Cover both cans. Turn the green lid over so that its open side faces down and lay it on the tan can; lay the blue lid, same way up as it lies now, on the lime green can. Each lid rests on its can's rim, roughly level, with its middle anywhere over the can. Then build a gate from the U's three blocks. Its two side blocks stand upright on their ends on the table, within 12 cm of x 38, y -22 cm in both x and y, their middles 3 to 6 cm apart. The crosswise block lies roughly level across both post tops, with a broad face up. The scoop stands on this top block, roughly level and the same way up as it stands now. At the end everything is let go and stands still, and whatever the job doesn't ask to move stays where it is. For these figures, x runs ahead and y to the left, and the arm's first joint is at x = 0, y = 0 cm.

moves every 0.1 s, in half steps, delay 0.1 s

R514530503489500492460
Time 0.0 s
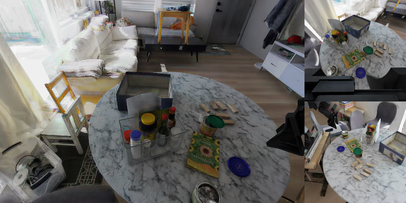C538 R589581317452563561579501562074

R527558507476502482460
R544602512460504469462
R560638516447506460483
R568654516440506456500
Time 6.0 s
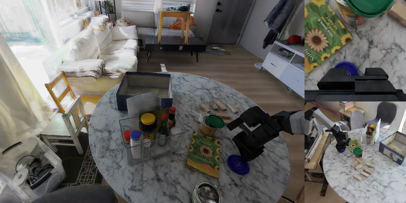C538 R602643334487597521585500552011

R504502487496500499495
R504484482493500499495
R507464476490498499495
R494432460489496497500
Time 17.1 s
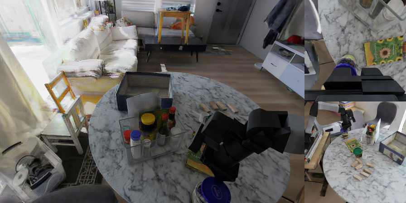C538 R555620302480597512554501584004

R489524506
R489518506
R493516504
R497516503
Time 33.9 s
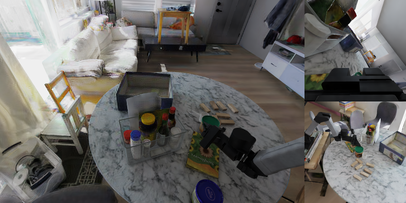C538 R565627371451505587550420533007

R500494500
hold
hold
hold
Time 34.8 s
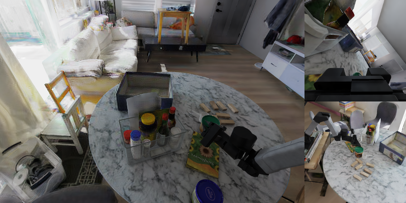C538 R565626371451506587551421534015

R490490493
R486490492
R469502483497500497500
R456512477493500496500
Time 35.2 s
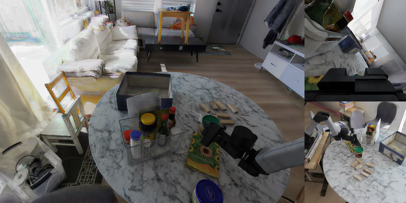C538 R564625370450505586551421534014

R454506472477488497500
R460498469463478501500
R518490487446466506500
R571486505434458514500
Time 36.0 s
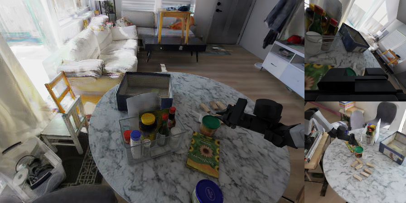C538 R580615374431529567545445570014

R600570483420452514500
R597576486424456515500
R589590483427462512500
R582596479431468511500
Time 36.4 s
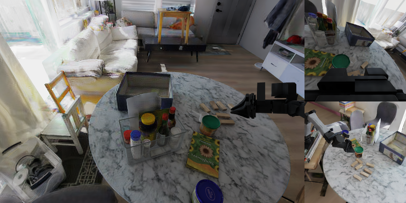C538 R601615381420540544534470589014

R561590478442472511500
R546580481451476511500
R528570485462482508500
R515564493470486507500
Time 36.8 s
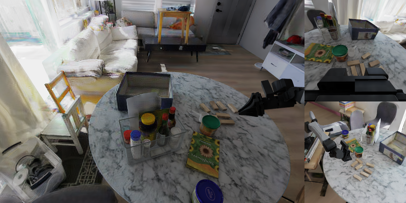C538 R615621386415544527526491596014

R501564493479490505500
R493564502486492503500
R491560497487494502500
R494552497490496502500
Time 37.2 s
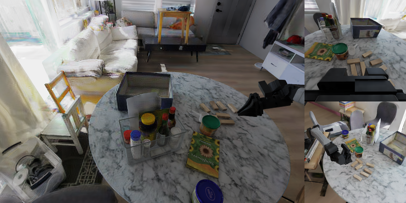C538 R616625388413544521522497597014

R498544493490498502500
R498540493493498502500
R497538494493498502500
R496538496493498502500
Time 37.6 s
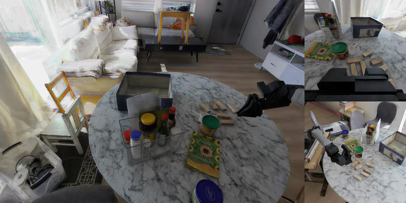C538 R616626388413545520522498598014

R499538496493498502500
R500530497
R500512497
R499494501
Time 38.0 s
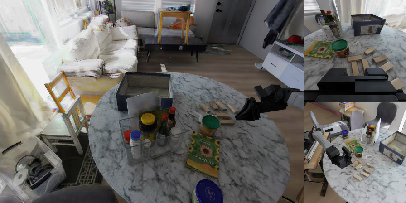C538 R615632387412545517521503598014

R500486506
R500486506
R500486506
R500490503
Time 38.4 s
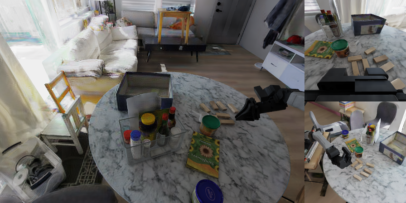C538 R615632387412545517521503598014

R500492503
R500492503
R500494503
R501494501
hold
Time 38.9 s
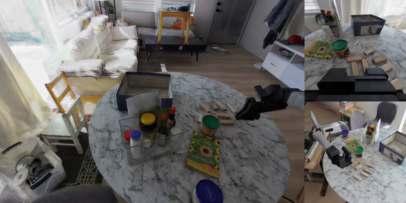C538 R615631388412545518521502598014

hold
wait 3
R486510506503500500530
R472520512504502501530
R466530512503502500519
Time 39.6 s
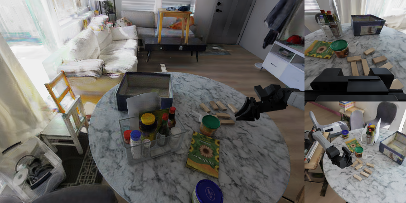C538 R615632388412544518521501598036

R463530512
R470520513
R482524510
R493526504
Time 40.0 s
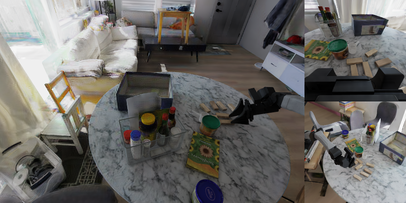C538 R609636389412543518520500598046

R497524503
R499516504497504497500
R497514503
R497514500
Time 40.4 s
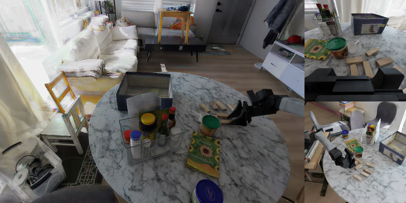C538 R609639389412543518520500598046

R497516500
R497516497
R497516497
R499518496494502497500
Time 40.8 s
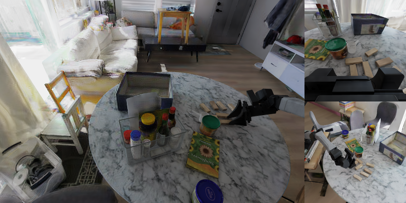C538 R609639389412543519520499598046

R499518496494502497500
R499516496494502497500
R500516497
R503514497
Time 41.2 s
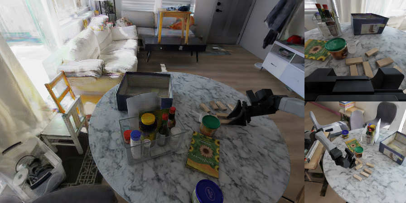C538 R608639389412543519521500598046

R503514497
R503512497
R503510497
R501508499
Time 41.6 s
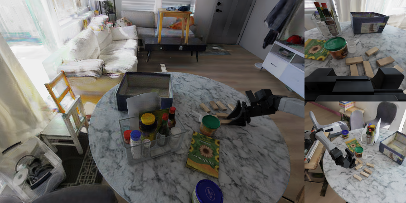C538 R608640389412544519521501598046

R501506499
R501506499
R501506499
R501506499
R501506499
R500506500
R500506500
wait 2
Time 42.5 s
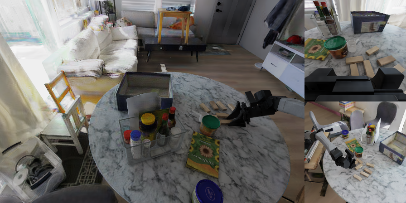C538 R608641389412544518521502598046

R500494503
R500492503
R500492503
R499492501503498500495
R499492501503498500495
R500492503503500500490
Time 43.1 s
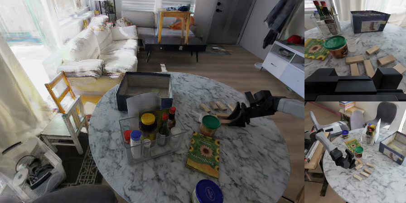C538 R608641389412544518521502598042

R501496501503500500490
R500498500503500500490
R500498500501500499490
R500498500501500499490
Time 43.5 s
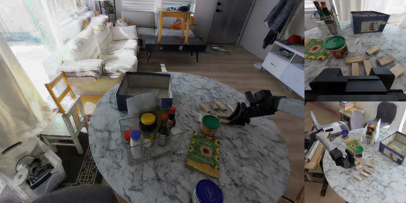C538 R608641389412544518521502598026

R500496500500500500490
R500496500500500500495
R500498500501500499495
R500498500500500500495
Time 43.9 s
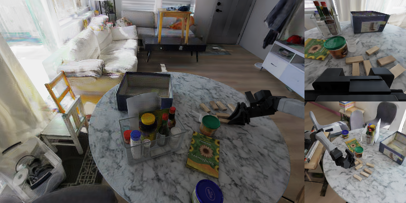C538 R608641389412544518521502598023

R501498501500500500505
R513484490497500497500
R522470480493498496500
R542448463488498475500
R563426452487496454500
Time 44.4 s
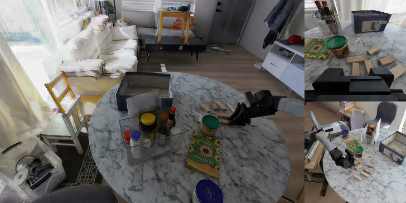C538 R609640387413546516520503598023

R574420447495494422500
R578426434499492401500
R572448411496492390500
R557456402493490387500
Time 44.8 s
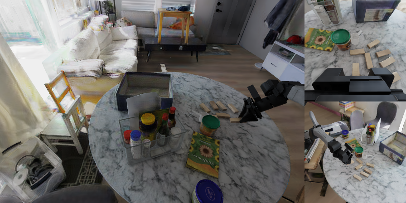C538 R619630382434574515519497598023

R550462403493488387500
R555464409494490388500
R560466413496492395500
R561460417497496400500
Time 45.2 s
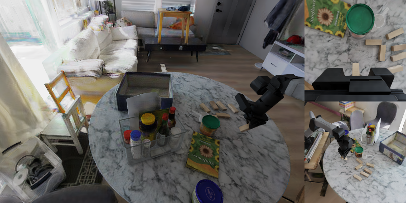C538 R621627366480598506505495600023

R553460431502498412500
R544460443503498422500
R539472454505498438500
R535480464506498448500
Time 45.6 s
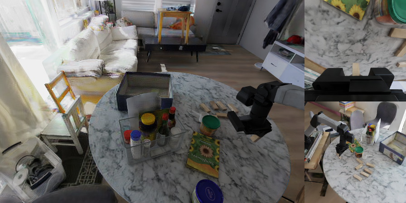C538 R625626353522597502496499600023

R531494474505500463500
R522504486505502474500
R513498498507502487500
R506492506508502494500
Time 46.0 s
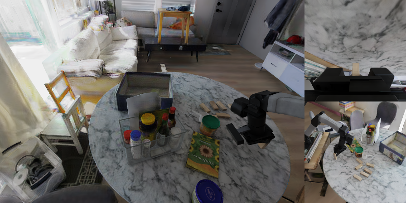C538 R630628348541591500493503600023

R500490506508502497500
R499490504507502498500
R499490501506504500500
R497490503506504500500
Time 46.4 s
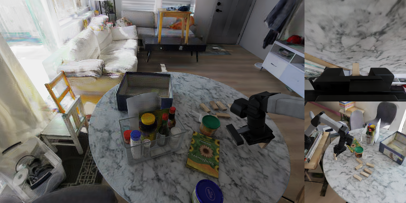C538 R631629349543590502493501600023

R497492503
R497492503
R497492503
R497492503
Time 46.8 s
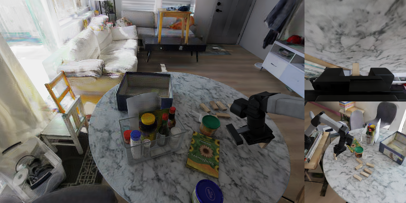C538 R630628348543590502495500600023

R499492504
R499494504
R499492504
R499494501
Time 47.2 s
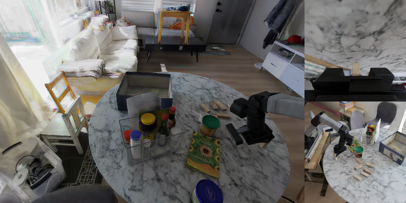C538 R630628349543590503495499600023

R499496501
hold
hold
hold
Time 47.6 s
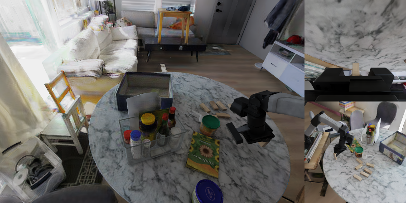C538 R630627349543590504495498600023

hold
R506512500
R510520501500498497500
R513528501
R516532498
R514530497
R510526498
R508524497
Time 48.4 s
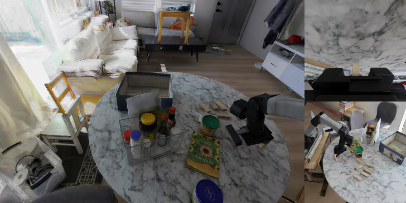C538 R631630349543590505495497600023

R508520497
R508518497
R510516496
R510516496
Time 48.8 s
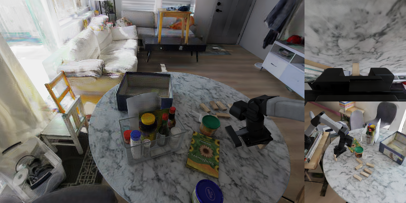C538 R631632349543590505495497600023

R510516496494500497500
R510514496494500497500
R510514496
R508514497
R508514497
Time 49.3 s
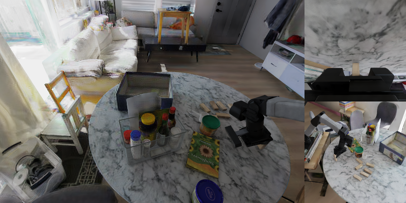C538 R631632349543590505494497600023

R507512496
R504512496
R501510496
R500510497
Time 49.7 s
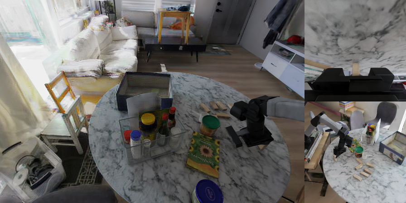C538 R632632349544590505495498600023

R500510497
R500508497
R499504499
R500502500
hold
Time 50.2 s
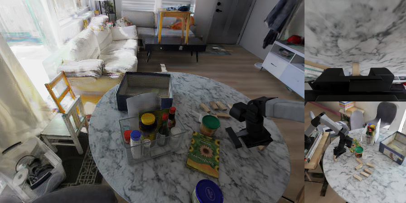C538 R632633349544590504494499600023

hold
R500498500500500500531
R499498499500500500531
R499498499500500500522
R500496497
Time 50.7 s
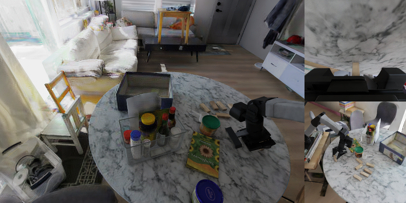C538 R632633349544590504494498600054

R494480492497500500500
R487464487494500500500
R469440489496506516500
R450418494498512531500
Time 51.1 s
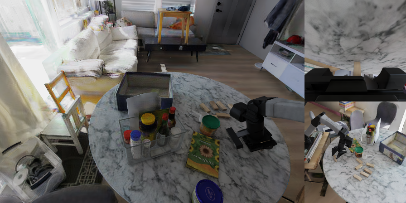C538 R632632348545589501495501600055

R438436526505522561500
R434460550510528582500
R443488567511532592500
R457510576508536595500
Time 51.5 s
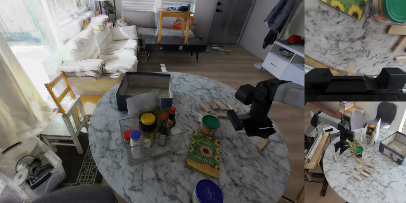C538 R624621355520598506503494600055

R454520578507532596500
R443516587511526597500
R435502598517518600500
R432488607523514603500
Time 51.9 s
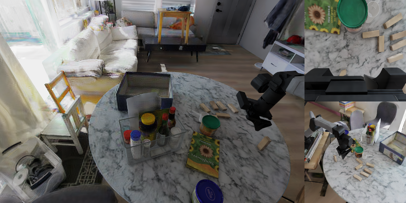C538 R623624368479597510524495597055

R438482613527508601500
R445480611528504600500
R451480608528500594500
R455478604531498589500
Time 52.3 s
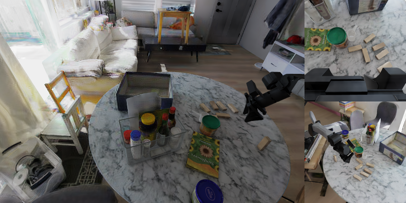C538 R620625384441577523533498594055

R456480591529496579500
R460482581528494569500
R461492560521494553500
R468508541515496542500
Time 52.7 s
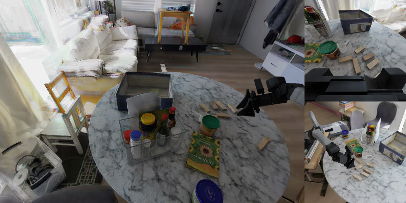C538 R618627397420550532536498593055

R473514519506496528500
R479516505500496520500
R485494504503498514500
R489488503503498511500
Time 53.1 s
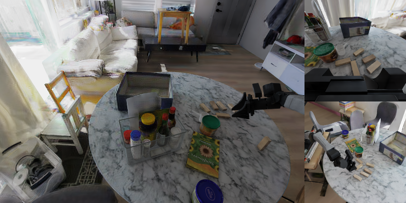C538 R615633399415540533536501593055

R490488499502498510500
R492474503503496508500
R490472504504496507500
R492472503504496507500
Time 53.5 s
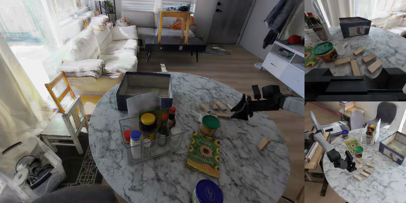C538 R615634399414539533536502593055

R493478502503498506500
R496484501
R497486503
R499488501
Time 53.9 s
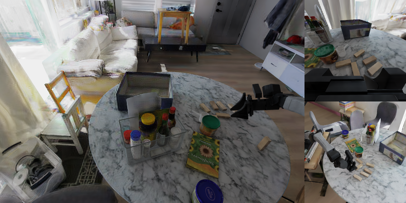C538 R614633399413537532535503594055

R500490503
R500490503
R501492501
R501492501
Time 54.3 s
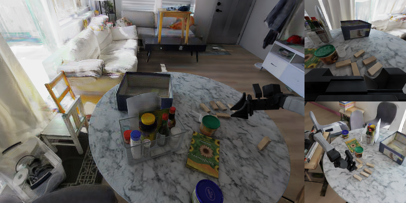C538 R614632399412536532535503594055

R500492500
R500492500
R500492500
R500494500
R500494500
R500496500
hold
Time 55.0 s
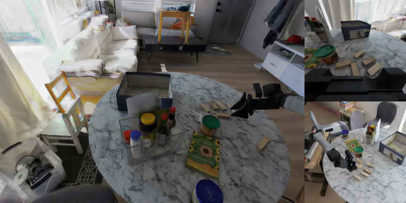C538 R614631400412536532535502594055

hold
R501504499
R500504497
R501504499
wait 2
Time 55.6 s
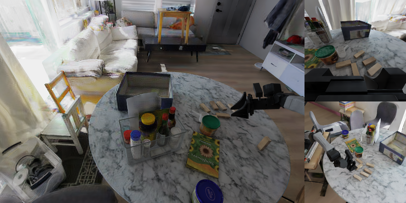C538 R614631399412536532535502594055

hold
R487512507501500501494
R473522516501500501494
R468532519
R465544519501498501500
